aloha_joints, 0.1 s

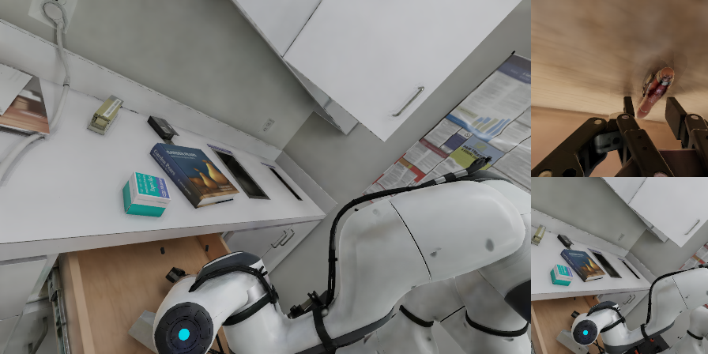R joints 69 48 -19 -114 -42 128 147, 435 276 -141, 40 -65 -64, 85 52 0, 36. Camera 244 689 356, 46 -84 -29, -59 -53 60
[1.210, 0.835, -0.335, -1.988, -0.740, 2.241, 2.567, 0.40]

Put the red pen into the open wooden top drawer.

[1.205, 0.812, -0.336, -2.007, -0.740, 2.249, 2.558, 0.41]
